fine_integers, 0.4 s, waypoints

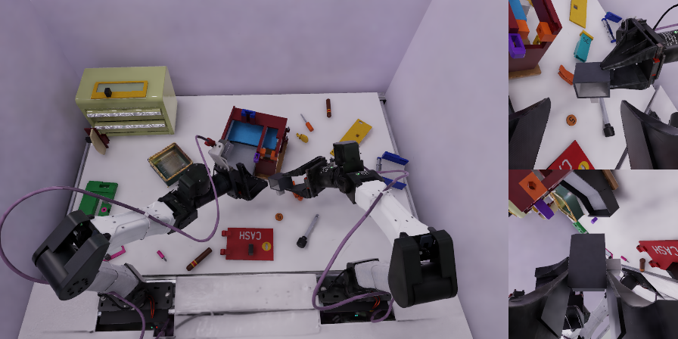R 278 -132 155, 41 66 -63, -67 -25 -70, 37. L 270 -32 185, 56 -81 -18, -59 -55 60, 77. Camera -156 -6 958, 51 -3 -86, -4 -100 1
27847,-13191,15548,-19675,10901,-509,3739,27021,-3234,18549,18692,-2869,10849,7690

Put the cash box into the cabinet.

29600,-11126,18269,-19153,9463,-849,0,26998,-3362,18756,18682,-2882,10902,7644
